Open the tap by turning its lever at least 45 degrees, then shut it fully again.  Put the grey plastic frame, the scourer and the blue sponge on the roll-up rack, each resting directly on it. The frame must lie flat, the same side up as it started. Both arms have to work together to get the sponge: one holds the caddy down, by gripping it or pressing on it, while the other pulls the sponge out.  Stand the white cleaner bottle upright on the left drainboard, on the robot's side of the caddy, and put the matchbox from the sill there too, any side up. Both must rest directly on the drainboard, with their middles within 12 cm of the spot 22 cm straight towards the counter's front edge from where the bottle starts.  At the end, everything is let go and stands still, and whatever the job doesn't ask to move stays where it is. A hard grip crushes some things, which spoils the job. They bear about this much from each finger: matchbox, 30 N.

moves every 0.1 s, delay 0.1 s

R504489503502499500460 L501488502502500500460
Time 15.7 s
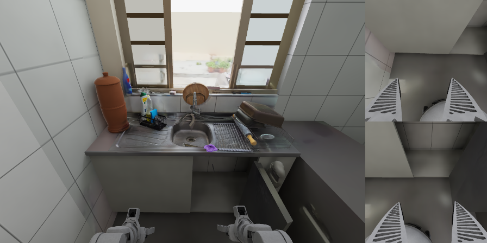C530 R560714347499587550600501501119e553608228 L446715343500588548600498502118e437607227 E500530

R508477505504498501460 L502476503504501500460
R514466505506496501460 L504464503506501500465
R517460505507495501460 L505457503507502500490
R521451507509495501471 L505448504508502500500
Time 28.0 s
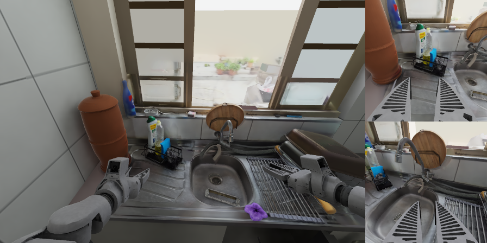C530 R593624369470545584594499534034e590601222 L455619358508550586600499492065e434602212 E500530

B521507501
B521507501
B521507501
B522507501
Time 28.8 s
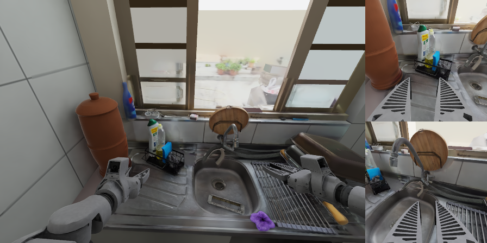C530 R594623370470545584594499535034e591600223 L456618359507550586600499492065e435602212 E500530

B521507501
B516505501
B512504501
B507503501
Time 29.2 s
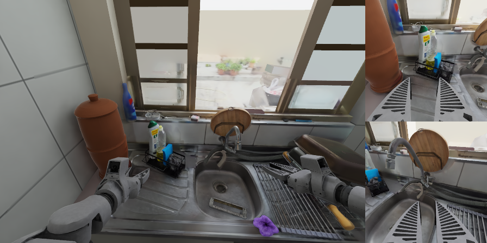C530 R594628367469545584594499535034e592605220 L456624356507550586600499492065e436607209 E500530

B504503500
hold
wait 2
R498501508
R496502517500498501500
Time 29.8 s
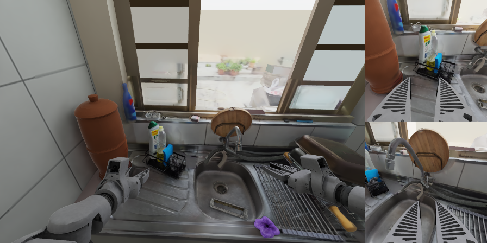C529 R596622373468545583593499537034e597600226 L458618358505550586600499494065e441601211 E500530

R493504532500497502500
R491504544501496502500
R489502554501495502500
R490502559501495502500
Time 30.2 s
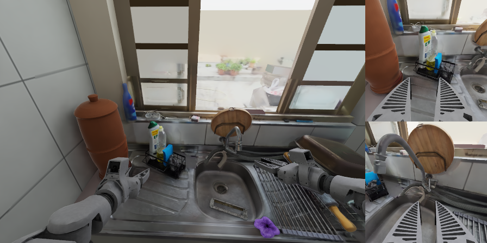C530 R590629379465545582593503537034e593605232 L456622358508550586600499491065e435605212 E500530

R489503561502496501500
R487506560502496501500
R485508553
R485510547
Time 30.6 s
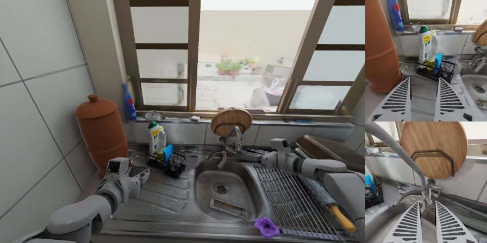C530 R583635404458543580589506544034e592603256 L456622358508550586600499491065e435605212 E500530

R487509535
R490506526
R493505519
R494505515
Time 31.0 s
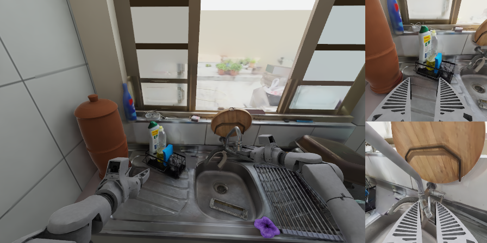C530 R578639417457543580589505545034e588602268 L456622358508550586600499491065e435605212 E500530

R497503509500500499495
R499500504500500499495
R500500501500501499492
R501502500500501500492
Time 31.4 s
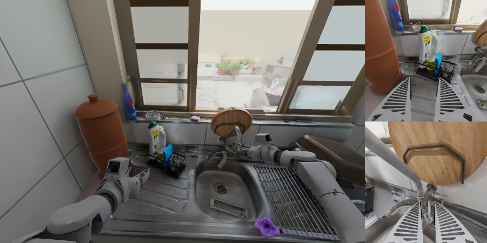C530 R576639420458542580589505545027e587601271 L456622358508550586600499491065e435605212 E500530

R500503499500500500492
R501504499500500499492
R500502499500500499492
R500502499499500500494
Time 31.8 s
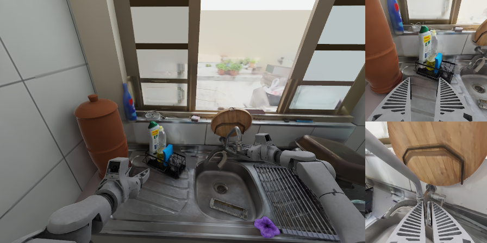C530 R576640420458542580590505544013e587601271 L456622358508550586600499491065e435605212 E500530

R500502499500500500495
R500500500500500500495
R500500500500500500495
R500500500500500500495
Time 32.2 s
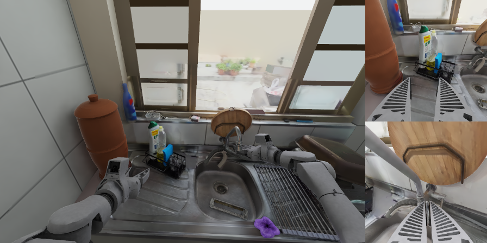C530 R576640420458542580590505544007e587601271 L456622358508550586600499491065e435605212 E500530

R500500500500500500495
R500500500500500500506
hold
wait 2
R499500499502498497500
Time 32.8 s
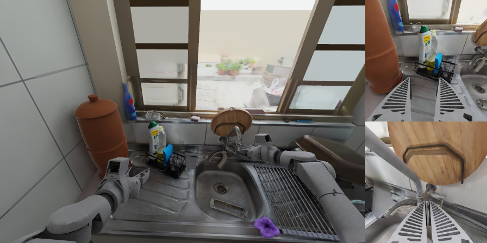C530 R576640420458542580590505544007e587601270 L456622358508550586600499491065e435605212 E500530

R497500497504496494500
R495500494507492489500
R493501492510489485500
R492502491512488483500
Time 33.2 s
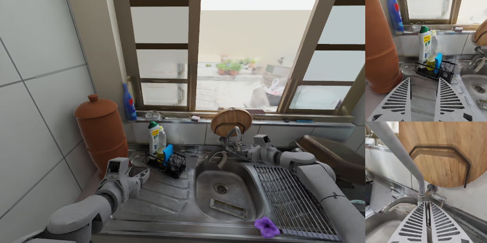C530 R576640419458541581586490550006e588602268 L456622358508550586600499491065e435605212 E500530

R491503491514487481500
R491504491514487481500
R491505491514488481500
R491507491514488481500
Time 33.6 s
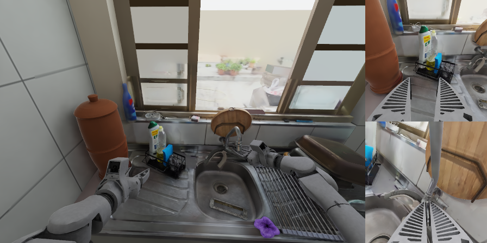C530 R573641416455537581569457558006e592601265 L456622358508550586600499491065e435605212 E500530

R491508491514488481500
R492508492513489482500
R493508493511490484500
R495507495507493489500
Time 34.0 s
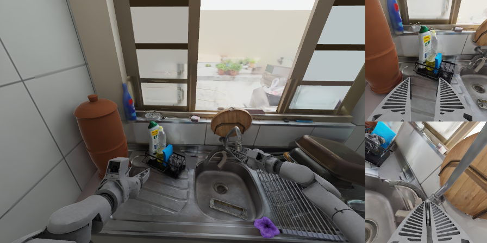C530 R571644413452533581545430555006e595600264 L456622358508550586600499491065e435605212 E500530

R496505496505495493500
R496504497502497496500
R497503498
R497503498
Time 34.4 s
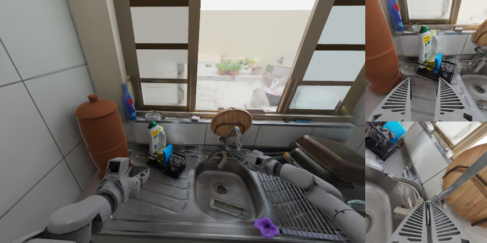C530 R571645413451532581537423552006e596600265 L456622358508550586600499491065e435605212 E500530

R497503498
R497503498
R497503498
R497503498
R497503498
R498502499497500502500
R499500500494502506500
R500498502490506512500
R502496503487509517500
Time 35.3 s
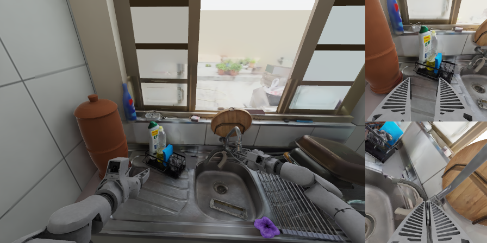C530 R571644413451533581543428555006e595600265 L456622358508550586600499491065e435605212 E500530

R502497503485510520500
R503497504484511521500
R504498505484512521500
R504499506484512521500
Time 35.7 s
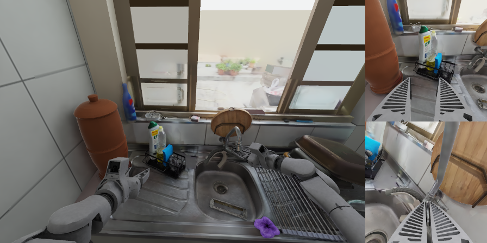C530 R573641416454537581568456559006e592601264 L456622358508550586600499491065e435605212 E500530

R504500506484512521500
R504500507485512521500
R503501506488510517500
R501501504491507512500
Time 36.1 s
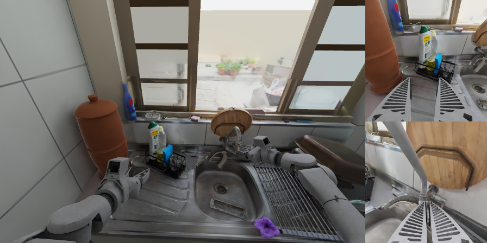C530 R576640418457540581584486552006e589602267 L456622358508550586600499491065e435605212 E500530

R501501504493506510500
R501501503494505509500
R500501503495504507500
R500501503495503506500
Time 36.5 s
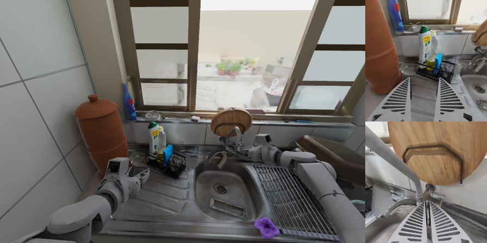C530 R577640420458542581590505544006e587601271 L456622358508550586600499491065e435605212 E500530

R499500502497502504500
hold
hold
hold
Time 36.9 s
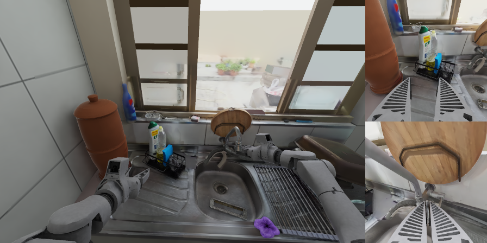C529 R577636423456543579589510544006e590597276 L458618358505550586600499494065e441601211 E500530

R500500501500501501519
R500500501500501501519
R499499501500500501511
R500500501
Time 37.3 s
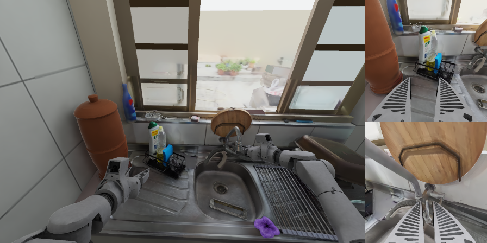C529 R577636423456543579589510544023e590597276 L458618358505550586600499494065e441601211 E500530

hold
R500498501
R499497501
R504493493
R509490484
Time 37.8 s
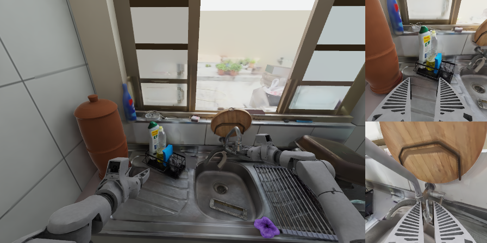C529 R577637423456543579589511544024e590597276 L458618358505550586600499494065e441601211 E500530

R516491466
R520488454
R516502445495495495540
R510517441493490492540
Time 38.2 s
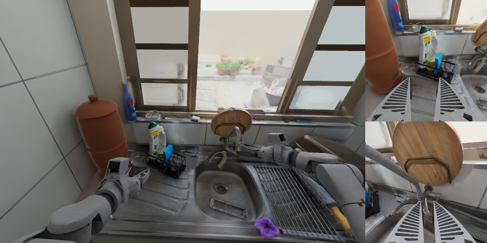C530 R584632408458542580590510542033e592602261 L456622358508550586600499491065e435605212 E500530

R506531440491487489540
R502542440490484487525
R499549442490482485513
R497552444489481484500
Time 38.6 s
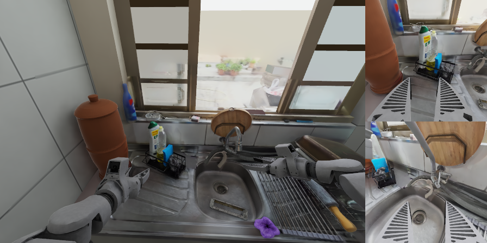C530 R584642385450557565581503559083e603599250 L456622358508550586600499491065e435605212 E500530

R491555451488480483500
R487556459488479482500
R483552475489479483500
R480549488490479483500
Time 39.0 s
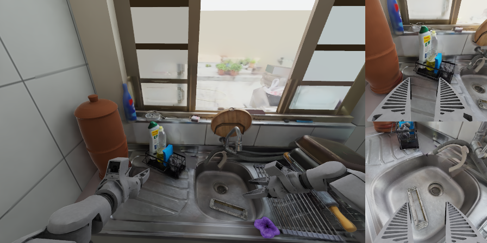C530 R578667364450578538559499581084e609594249 L456622358508550586600499491065e435605212 E500530

R481542499493482485500
R481535506495485487500e490497540
R482531508497490492500e489499531
R491523516500496496500
